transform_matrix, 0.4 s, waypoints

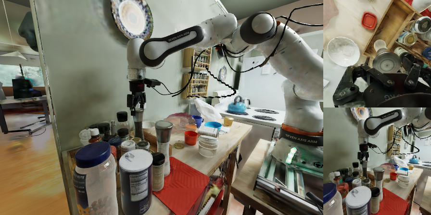R 561 474 177, 0 0 -100, -52 85 0, 87. Camera 51 766 333, 73 -65 -21, -66 -75 2
matrix: -0.851 -0.525 -0.001 0.561 -0.525 0.851 -0.002 0.474 0.002 -0.001 -1.000 0.177; gripper: 0.087

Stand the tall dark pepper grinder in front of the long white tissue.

matrix: -0.851 -0.525 -0.004 0.562 -0.525 0.851 0.001 0.475 0.003 0.003 -1.000 0.176; gripper: 0.083
